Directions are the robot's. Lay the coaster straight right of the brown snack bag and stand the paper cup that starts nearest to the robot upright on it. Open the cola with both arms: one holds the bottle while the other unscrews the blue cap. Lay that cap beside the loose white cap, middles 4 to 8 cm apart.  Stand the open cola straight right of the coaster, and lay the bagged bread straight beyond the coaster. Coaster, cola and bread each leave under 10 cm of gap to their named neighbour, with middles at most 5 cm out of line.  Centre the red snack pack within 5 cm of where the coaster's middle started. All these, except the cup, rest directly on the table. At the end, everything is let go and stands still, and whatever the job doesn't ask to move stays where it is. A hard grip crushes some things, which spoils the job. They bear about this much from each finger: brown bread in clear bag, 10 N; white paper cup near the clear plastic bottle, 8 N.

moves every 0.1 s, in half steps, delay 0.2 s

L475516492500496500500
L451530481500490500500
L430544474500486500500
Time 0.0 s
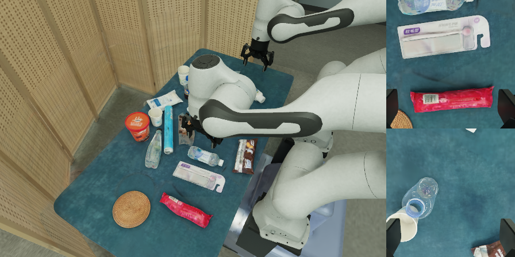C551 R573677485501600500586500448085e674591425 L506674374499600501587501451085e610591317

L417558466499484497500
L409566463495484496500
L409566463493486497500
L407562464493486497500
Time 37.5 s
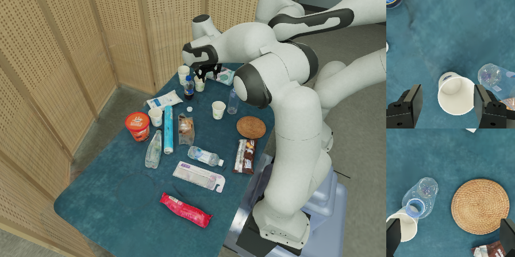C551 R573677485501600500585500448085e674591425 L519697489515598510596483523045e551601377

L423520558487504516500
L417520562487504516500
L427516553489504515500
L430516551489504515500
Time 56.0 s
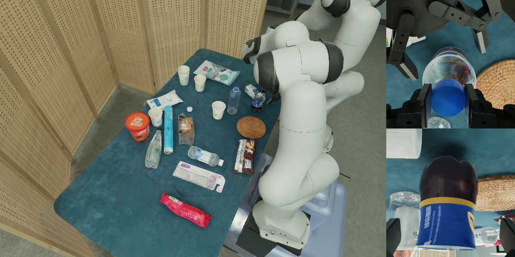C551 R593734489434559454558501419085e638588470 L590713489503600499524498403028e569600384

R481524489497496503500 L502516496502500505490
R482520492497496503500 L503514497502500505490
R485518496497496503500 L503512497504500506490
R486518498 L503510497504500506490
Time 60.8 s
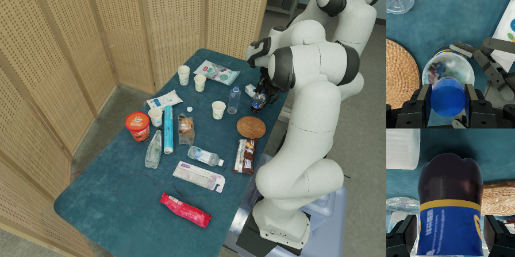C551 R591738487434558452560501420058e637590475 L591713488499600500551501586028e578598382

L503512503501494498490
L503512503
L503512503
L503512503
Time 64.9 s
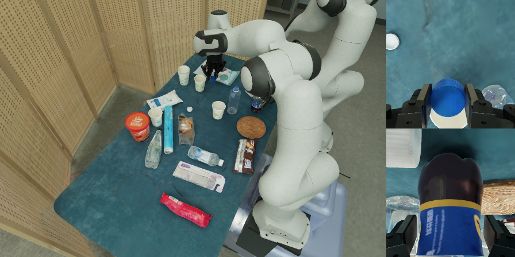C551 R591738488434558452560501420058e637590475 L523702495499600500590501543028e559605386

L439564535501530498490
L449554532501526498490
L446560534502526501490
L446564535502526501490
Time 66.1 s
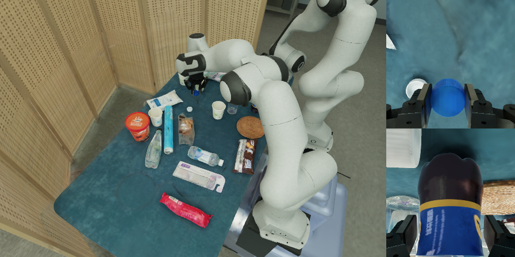C551 R591738487434558452560501420058e637590475 L504733498501600499598499519028e547624398

L490558524504508502490
L492552523504508502490
L491544520502508501490
L491536520501508503490
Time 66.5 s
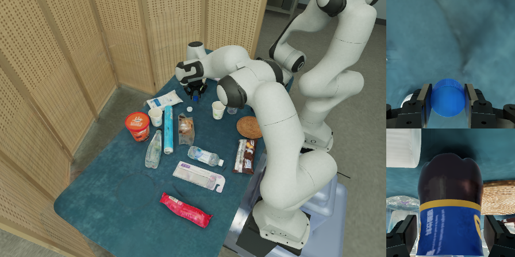C551 R591738487434558452560501420058e637590475 L504741499501600499598499518028e545628400

L491528520501506503490
L491524522501506503490
L491522520504506502490
L491518520504506502490
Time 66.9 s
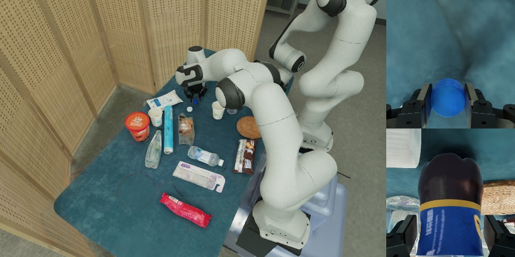C551 R591738487434558452560501420058e637590475 L504746499501600499598499518028e545631401

L491520520503506503490
L492520518501506503490
L492518518501506503490
L492514518501506503490
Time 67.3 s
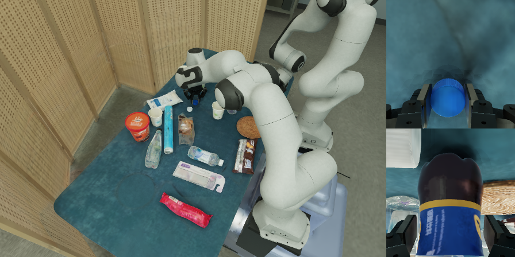C551 R591738487434558452560501420058e637590475 L504747499501600499598499518028e544632401

L491510520501506503490
L491506520501506503490
L491504520501506503490
L495504517
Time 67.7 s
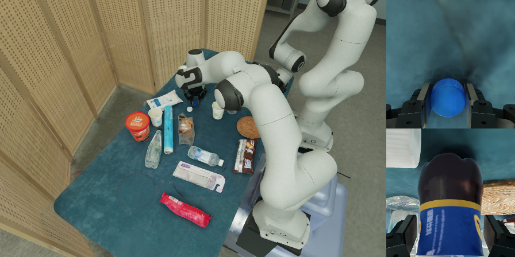C551 R591738487434558452560501420058e637590475 L503749499501600499598499518028e544634402

L499504513
L504502506
L506500502
L505498498
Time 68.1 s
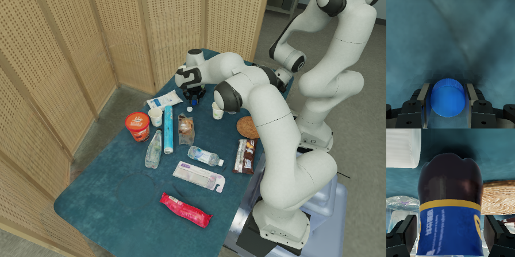C551 R591738487434558452560501420058e637590475 L502750502499600501599500516028e544636402

L503496497
L502496496
L500498496
L500498496
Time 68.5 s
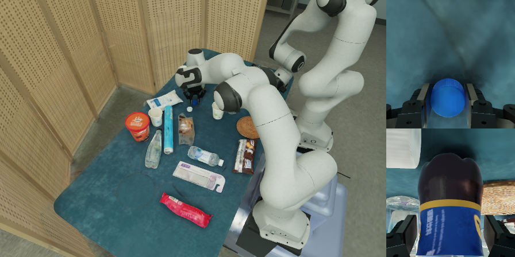C551 R591738488434558452560501420058e637590476 L503749502500600500599500515028e544636403

L500498496
L500498496
L502498496
L502498496
R498500499500500500527 L500468496500502500540
R500500500500500500527 L500438496500504500540
R500500500500500500527 L500410496500508500540
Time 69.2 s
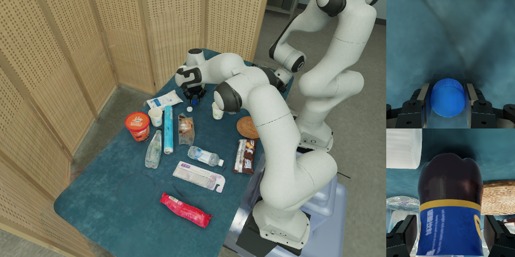C551 R591738488434558452560501420058e637590476 L503749502500600500599500515028e544635402

R500500500500500500522 L502418494501506498540
R510490507500500500508 L505412493501506498537
R520482513 L507414490501508498524
R530472522 L507410488501508498512
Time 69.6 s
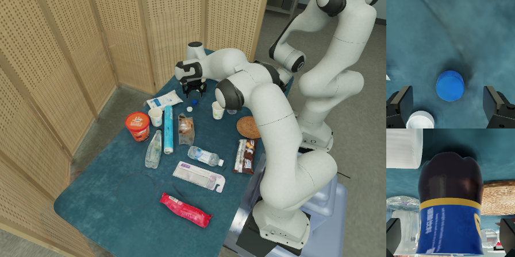C551 R591738488434558452560501420085e637590476 L502738503499600500599501512073e545631401

R524470519 L508430486501506498500
R529462523 L525434472499514497500
R534456523 L542440457499522497500
R537450525 L554442449499526497500
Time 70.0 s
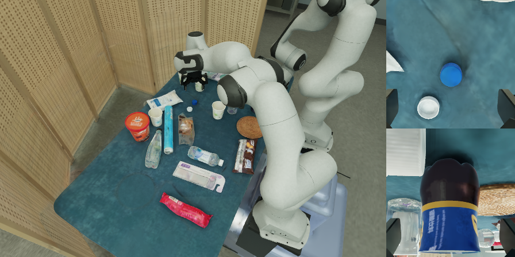C551 R594737490435558450561500421085e638590475 L502726503499600500600501508085e546625398

R538446527 L569458436499530497500
R540446528 L577472427500532500500
R539446526 L582488420500534500500
R539446526 L584500416502536501500
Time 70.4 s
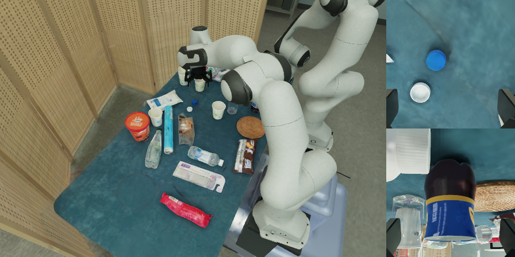C551 R599732494435557450561500421085e640589473 L510719498500600499600500494085e549617393

R539446526 L584502416502536501500
R538448523 L578502420504534502500
R530456517 L556498435504526502500
R518466508 L547498442504522502500
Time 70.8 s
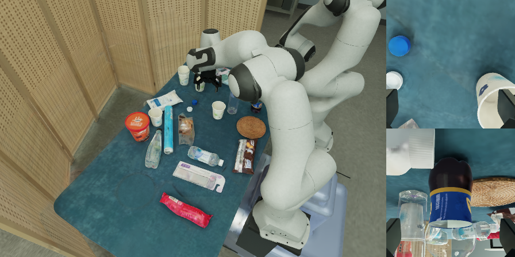C551 R605727499435558450561500420085e642588470 L522719489501600498597499475085e553608387

R509474499 L537496450504518502500
R504480495 L534498456504516500500
R502482494 L529498462504514500500
R504482495 L525498467504512500500
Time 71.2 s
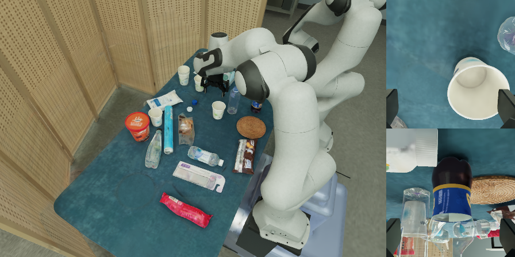C551 R606725500435557451560500420085e643587468 L529719483501600498594499465085e556603382

R504486495 L521498472504510500500
R501492494 L517498475506508502500
R499498491 L517498477506506501500
R498504490 L517498477506506502500
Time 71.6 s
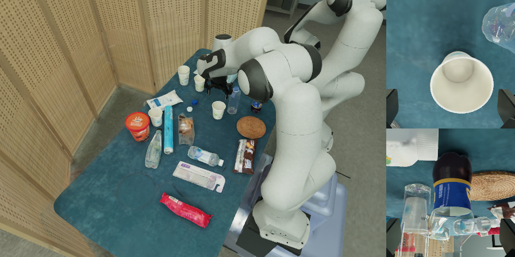C551 R607723501434557452559501420085e643586466 L533719480501600498591499459085e557600380

R498506495 L515498476504506502500
R498506499 L511496481504504502500
R500506504 L504496485
R500504504 L500496489
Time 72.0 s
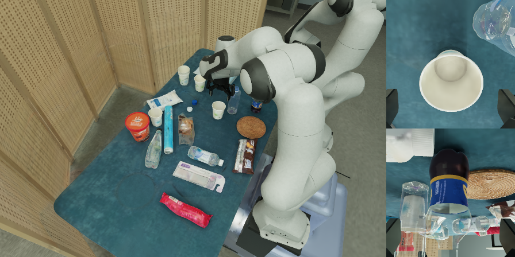C551 R607723499434557451560501420085e643586464 L535720478501600498590499457085e558599379

R500504504 L498498490
R500504504 L498498490
R500504504 L498498490
R500504504 L499498493
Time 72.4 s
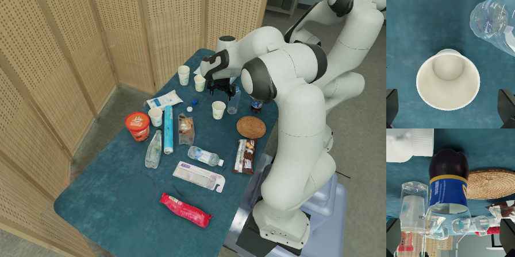C551 R607723499434557451560501420085e643586464 L535720478500600499590499456085e559598378

R498504504 L500496496
hold
hold
hold
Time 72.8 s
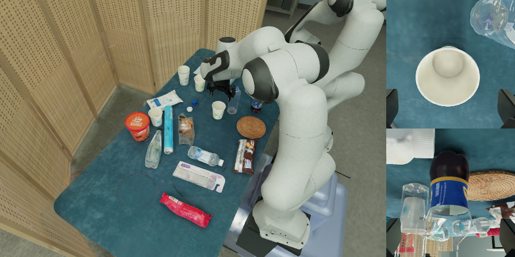C551 R607723500434558452560501420085e643586465 L535719476500600500590500456085e559598377

L501502503
L501502503
L501502503
L501502503
L501502503
L501502503
L498532504
L498560506
L495562507
R498500504 L495570507
R498498504 L493568506
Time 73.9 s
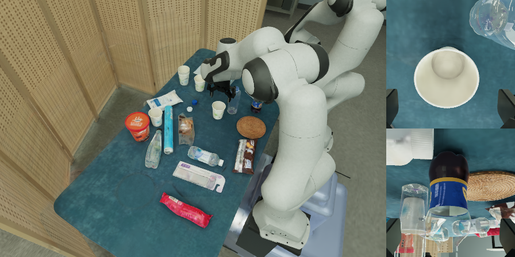C551 R607723499434558451560501420085e643586465 L536723476500600500590500455085e558599378

R498498504 L493548506
L495544507
L495540507
L494540508
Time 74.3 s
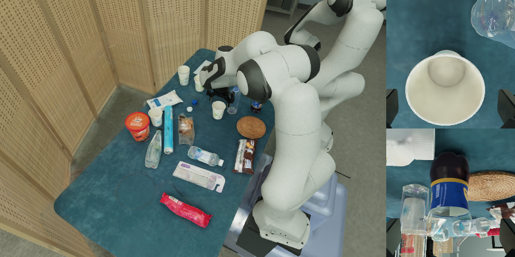C551 R607723500434558452560501420085e643586465 L535730476501600500589499455085e556602381

L495532507
L497532507
L497528507
L496528509
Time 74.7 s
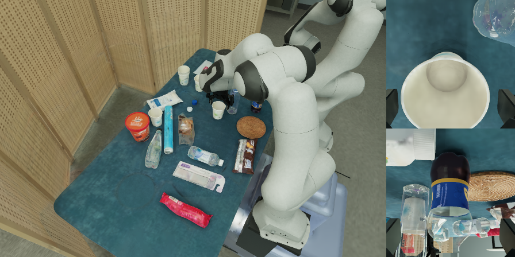C551 R607723500434558452560501420085e643586465 L535734476501600500589499455085e555603383

L496530509
L496530509
L496530509
L496524509
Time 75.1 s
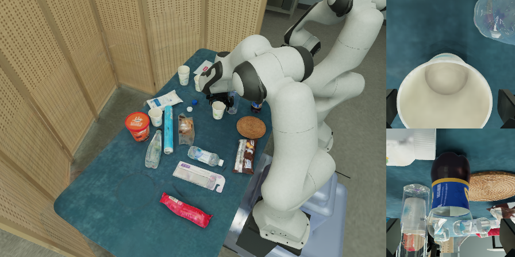C551 R607723500434558452560501420085e643586465 L535737476501600500589499455085e554604384

L496518509
L496512509
L495510511
L495508511
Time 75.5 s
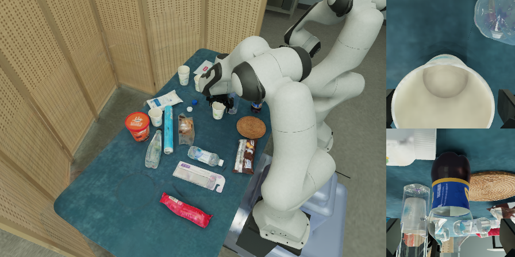C551 R607723500434558452560501420085e643586465 L535739476501600500589499455085e554605385

L496506509
L497504507
L498502506
hold
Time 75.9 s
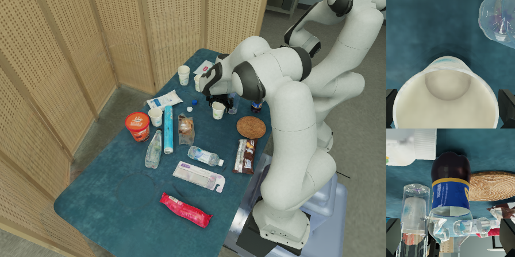C551 R607723500434558452560501420085e643586465 L535740477500600500590500456085e554606386

hold
hold
L500498496
L500498496
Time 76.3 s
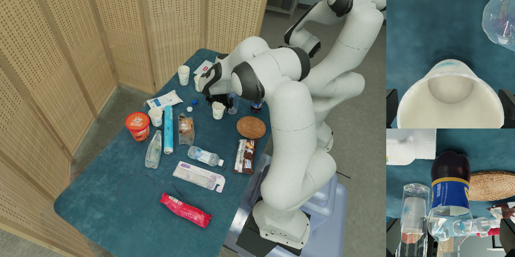C551 R607723500434558452560501420085e643586465 L535740477500600500590500456085e554607386

L500498496
L500498496
L500498496
L500498496
L500498496500502500483
L500498496500502500483
L500498496500502500484
L502498496
L502498496
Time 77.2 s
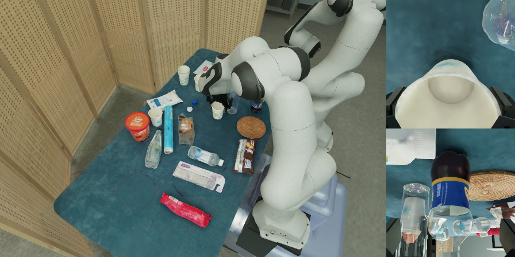C551 R607723500434558452560501420085e643586465 L535740477500600500590501456068e554607386

L502498496
L502498496
L502500496
L502500496
L502500496
L502500496
L502490496
L502480496
L502460496
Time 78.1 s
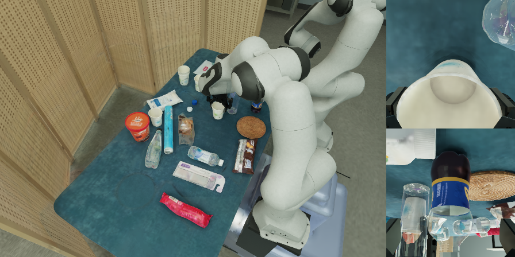C551 R607723500434558452560501420085e643586465 L535740477500600500590501456068e554606386

L501440498
L501426498
L503420499
L505440498
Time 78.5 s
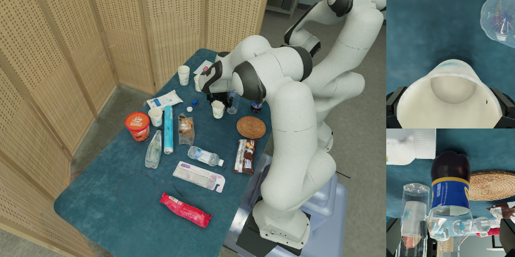C551 R607723500434558452560501420085e643586465 L534735477499600500589501455068e555604384

L508464497
L510486498501496494500
L512498498501496492500
L511500500501496492500
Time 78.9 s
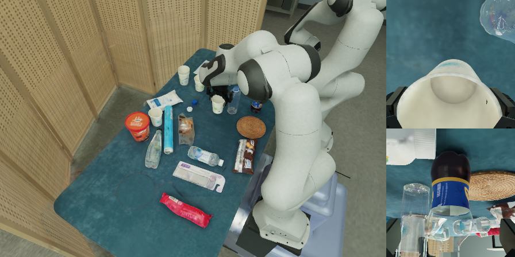C551 R607723500434558452560501420085e643586465 L533727477497600500589503455068e556601380

L509498504501496494500
L508496506
L507496505
L502496505
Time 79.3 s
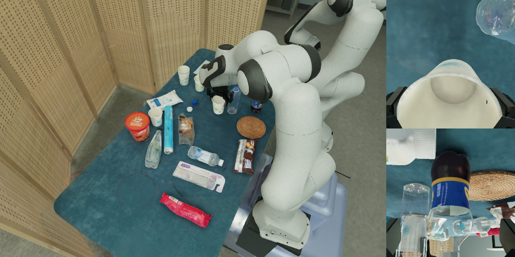C551 R607723500434558452560501420085e643586465 L534728476499600500590501456068e556601380

L500496504
L498496504
L498496504
L498498504
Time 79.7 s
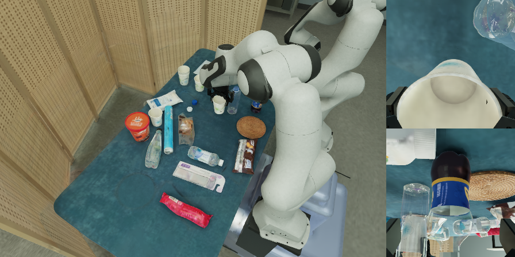C551 R607723500434558452560501420085e643586465 L535727477500600500590500456068e556601380

hold
hold
hold
hold
hold
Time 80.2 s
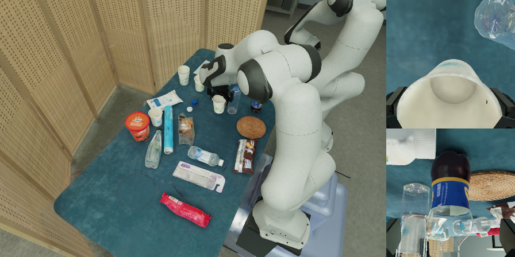C551 R607723500434558452560501420085e643586465 L535727477500600500590500456068e557600380

L523500482
L548496464
L569494445
L562492448
L564488443
L567488442506496502500
L575488437506496502500
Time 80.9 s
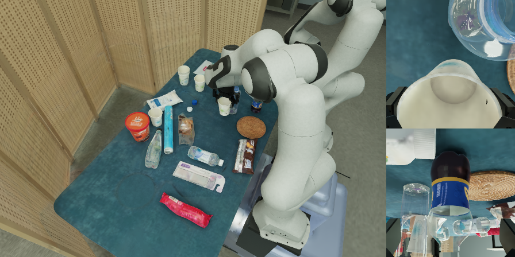C551 R607723500434558452560501420085e643586465 L545726471501600498589498454068e561597377

L560492447506496502500
L564494452505494504500
L570498454505494504500
L583500455506494502500
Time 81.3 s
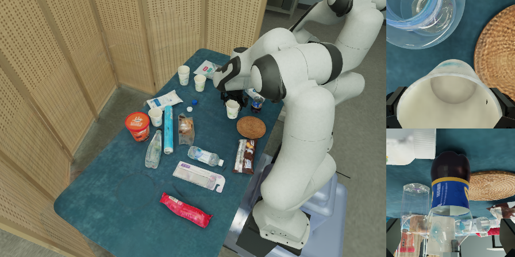C551 R607723500434558452560501420085e643586465 L553725465501600498589498454068e565594373

L566502463504496502500
L570502465504496502500
L571504467506494502500
L579506469506494502500
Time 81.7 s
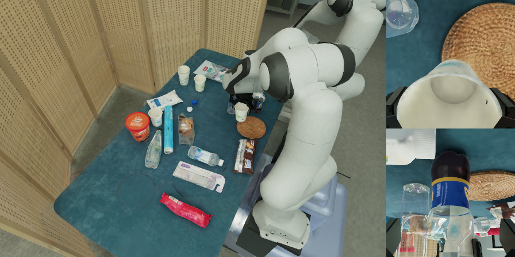C551 R607723500434558452560501420085e643586465 L564726461501600498589498454068e569592370

L566504472506494502500
L549518478506494502500
L529530482506494502500
L517538486506494502500
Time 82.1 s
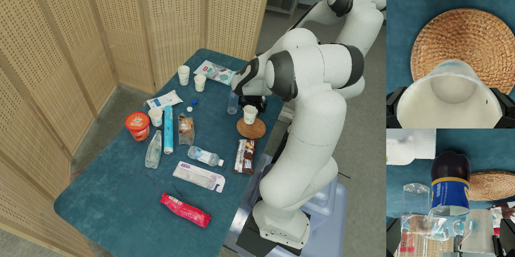C551 R607723500434558452560501420085e643586465 L575727458501600498589498454068e572591369

L514542488506496502500
L511542494
L510542498
L507538499
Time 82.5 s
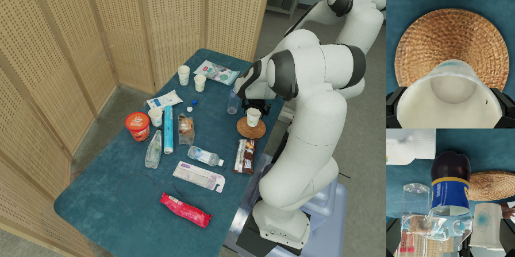C551 R607723500434558452560501420085e643586465 L578730456502600499589498455068e572591370

L504538500
L502536501
L499536502
L499530502
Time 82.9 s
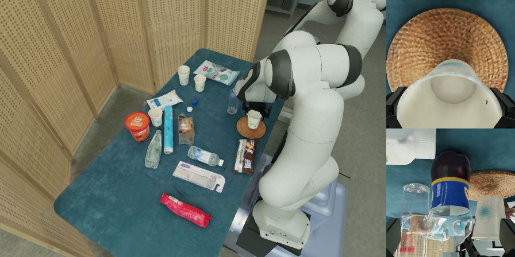C551 R607723500434558452560501420085e643586465 L579734455502600499589498455068e571592372

L499524502
L499520502
L499516502
L502514501
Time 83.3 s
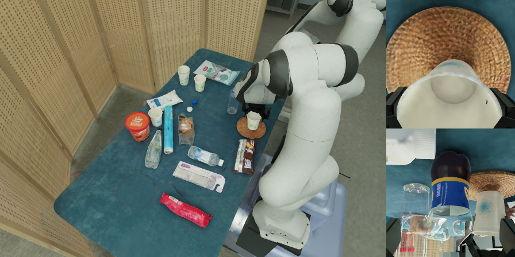C551 R607723500434558452560501420085e643586465 L579736455501600499589499455068e571593373

L503510499
L501504498
hold
hold
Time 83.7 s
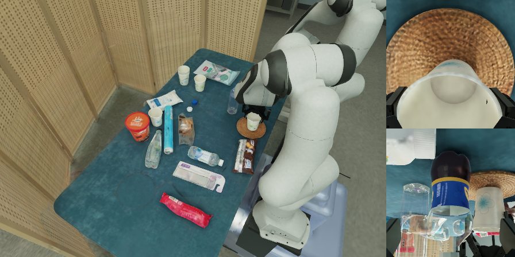C551 R607723500434558452560501420085e643586465 L579738456501600501590500456068e570594374

hold
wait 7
L498498499499500502517
L498498499499500502517
L498498499499500502516
